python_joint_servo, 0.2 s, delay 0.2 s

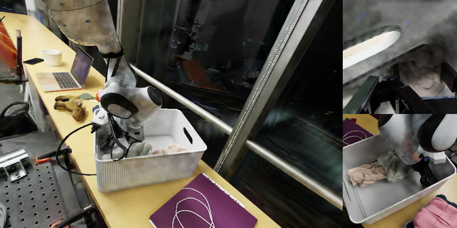R joints -2 37 8 -119 35 135 16, 493 142 33, -26 47 -85, 68 71 19, 62. Camera 292 -411 548, 60 63 -49, 78 -58 21
arm.servo_j([-0.039, 0.644, 0.137, -2.070, 0.606, 2.361, 0.276])
arm.gripper.move(0.062)

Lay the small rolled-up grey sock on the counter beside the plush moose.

arm.servo_j([-0.041, 0.670, 0.143, -2.056, 0.632, 2.376, 0.243])
